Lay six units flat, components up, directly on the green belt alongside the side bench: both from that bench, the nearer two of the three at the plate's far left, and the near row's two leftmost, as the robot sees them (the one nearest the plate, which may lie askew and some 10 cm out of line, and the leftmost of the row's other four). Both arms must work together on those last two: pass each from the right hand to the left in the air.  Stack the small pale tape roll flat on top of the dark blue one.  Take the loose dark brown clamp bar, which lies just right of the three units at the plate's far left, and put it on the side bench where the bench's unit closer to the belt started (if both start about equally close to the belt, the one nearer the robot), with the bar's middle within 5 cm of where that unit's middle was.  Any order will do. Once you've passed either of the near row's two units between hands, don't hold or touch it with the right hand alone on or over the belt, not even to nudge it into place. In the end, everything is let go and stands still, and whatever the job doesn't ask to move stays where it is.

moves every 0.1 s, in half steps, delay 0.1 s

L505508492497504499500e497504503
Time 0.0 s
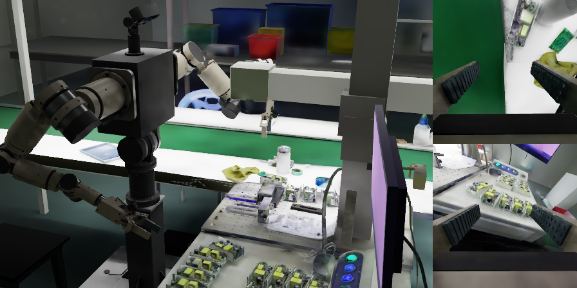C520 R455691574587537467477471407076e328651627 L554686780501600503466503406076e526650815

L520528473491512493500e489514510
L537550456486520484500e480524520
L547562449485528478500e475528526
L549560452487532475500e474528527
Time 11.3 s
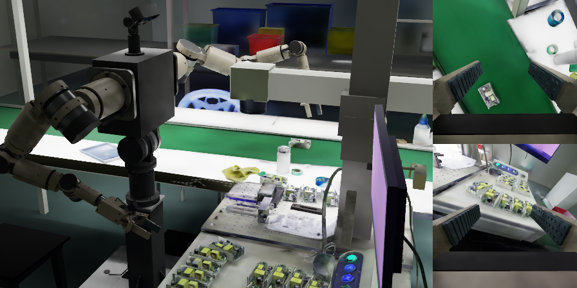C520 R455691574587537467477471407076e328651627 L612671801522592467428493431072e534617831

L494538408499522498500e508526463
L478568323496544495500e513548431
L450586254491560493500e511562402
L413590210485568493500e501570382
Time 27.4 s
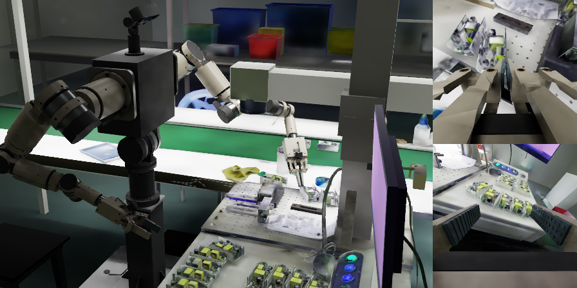C520 R455691574587537467477471407076e328651627 L579702686510571430401500486003e525649787

L500472500
L502450499
L502432499
L508414521500492500498
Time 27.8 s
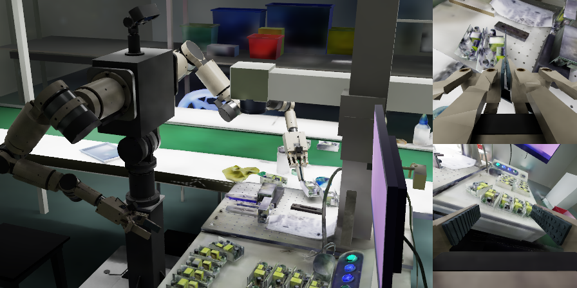C520 R455691574587537467477471407076e328651627 L579694686509571430401500487003e527647788

L515406541500484500498
L523418564499474498498
L529432579499468498498
L515466548500482500498
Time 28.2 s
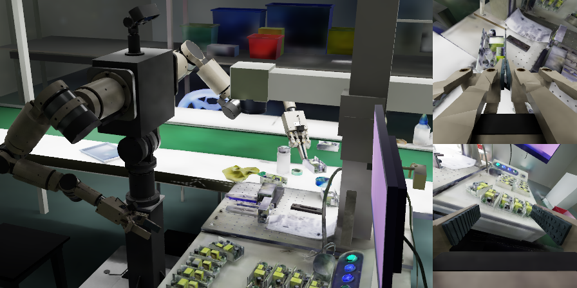C520 R455691574587537467477471407076e328651627 L583675699522571433405500468003e529645795

L504492511
hold
hold
L516512520499492503498e493510511
L554542576494472507498e480536539
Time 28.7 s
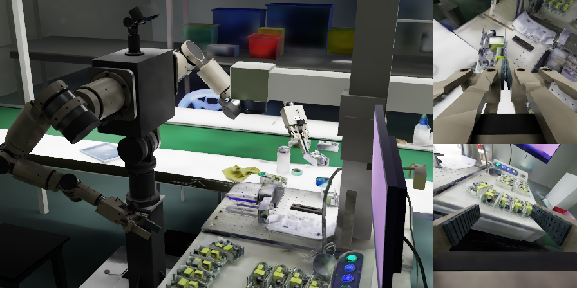C520 R455691574587537467477471407076e328651627 L584674701524571433406500466003e528647800

L594582651491450512498e460560577
L613612727496432512498e439568601
L606618787501424508498e422566614
L580602816504426500498e413552617
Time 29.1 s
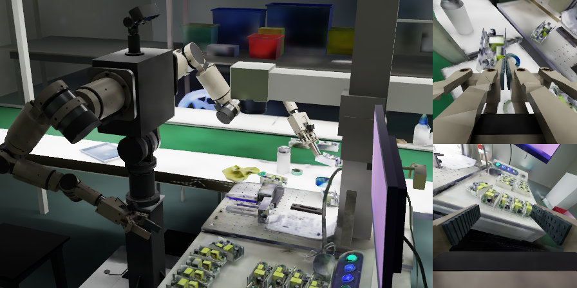C520 R455691574587537467477471407076e328651627 L605692740545570445428492431003e519658816

L550570805511434496498e417532605
L523538749512452493498e434514582
L509514652509472495498e458504549
L502506557506490498498e485500518
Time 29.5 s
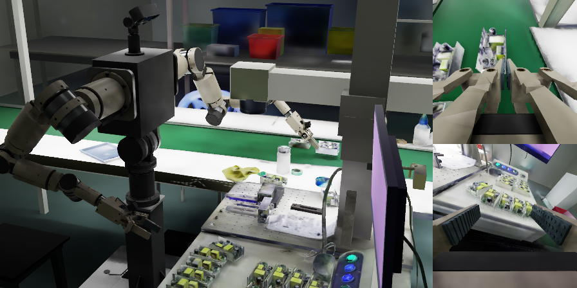C520 R455691574587537467477471407076e328651627 L615704800566571475465499406003e504664835

L501502508
hold
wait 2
L498502501
L498506501
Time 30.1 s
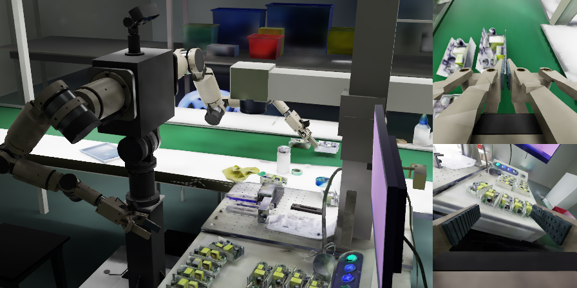C520 R455691574587537467477471407076e328651627 L615705801566571476465500406003e502664837

L500506500
L500506500
L500506500
L500506500
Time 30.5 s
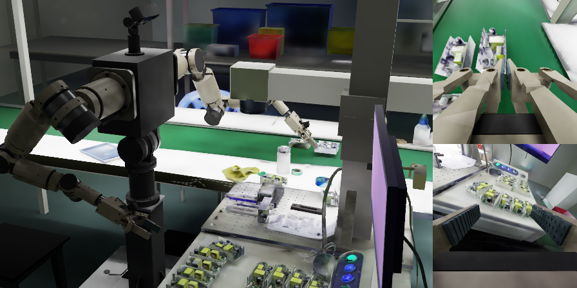C520 R455691574587537467477471407076e328651627 L615706801567571476465500406003e502665837

L500504500
L498504501
L498506501
L500506500
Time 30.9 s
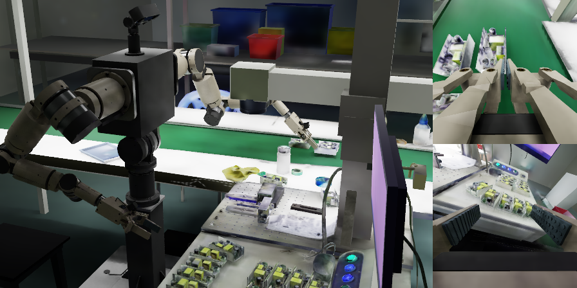C520 R455691574587537467477471407076e328651627 L615707801566571476465500406003e502665837

L500506500
L500504500
L500504500
L500506500
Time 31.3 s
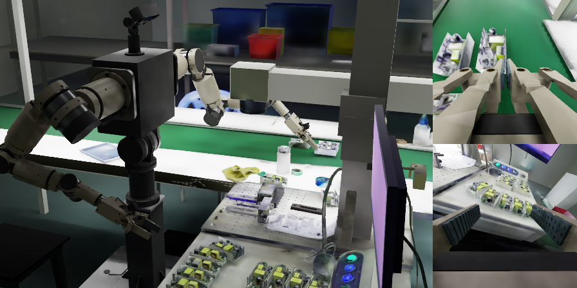C520 R455691574587537467477471407076e328651627 L615708801567571476465500406003e501665837

L499506498
hold
hold
hold
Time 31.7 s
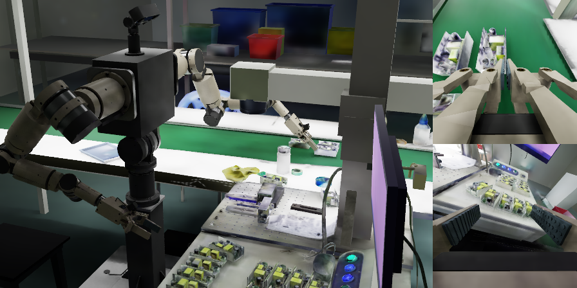C520 R455691574587537467477471407076e328651627 L615709800567571476465501406003e501666836

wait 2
L500500500498500501540
L500498500498500501540
L499486503500500500540
L500474500500500500532
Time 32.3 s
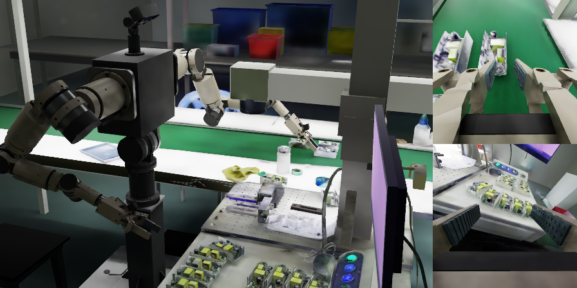C520 R455691574587537467477471407076e328651627 L615708801566571475465500406036e502665837

L500450500500500500518
L500430500500500500509
L505414479500496506500
L508406457500494513500
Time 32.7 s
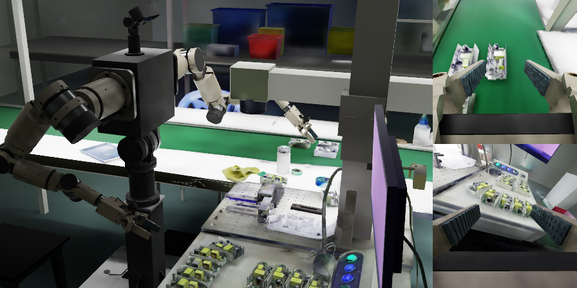C520 R455691574587537467477471407076e328651627 L614697800565572476466500406061e506661837

L512414434503490520500
L515426418504488528500
L512454446502494516500
L505482485
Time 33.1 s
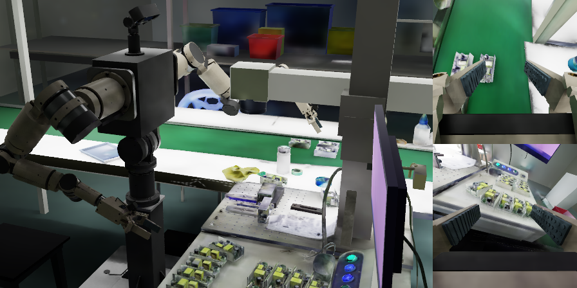C520 R455691574587537467477471407076e328651627 L616681787554582483473498404061e523649827

hold
hold
L497508492499498503500e500500496
L492528477495496510500e507500478
L483550455495492521500e511500455
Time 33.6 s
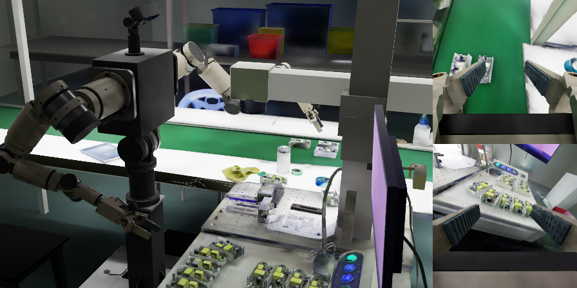C520 R455691574587537467477471407076e328651627 L616682785553583483475496403061e525647823

L473564433495488527500e518496434
L460570415495488532500e518492421
L445570403499488537500e517484408
L435562398503488537500e515476401
